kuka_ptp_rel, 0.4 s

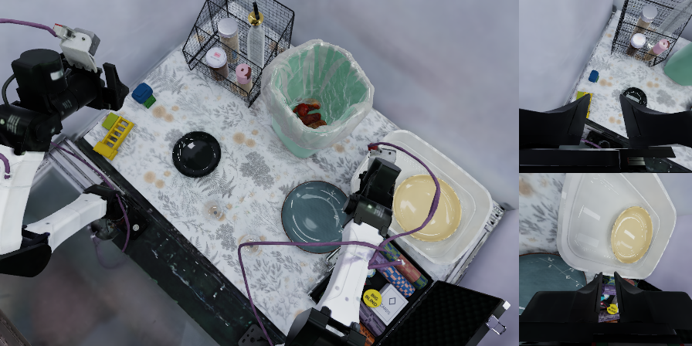R joints 14 116 99 -39 19 -21, 492 -250 136, 58 -19 -79, 35 -81 46, 23. L joints 24 56 72 -51 1 -1, 247 411 301, 75 33 -57, 40 -91 1, 59. Camera 188 -95 963, 18 16 -97, 66 -75 0

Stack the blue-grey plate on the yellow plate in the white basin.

R: PTP_REL {A1 5.80, A2 -6.51, A3 -10.21, A4 2.22, A5 4.80, A6 4.23}
R: GRIP(27.0)
L: GRIP(59.4)
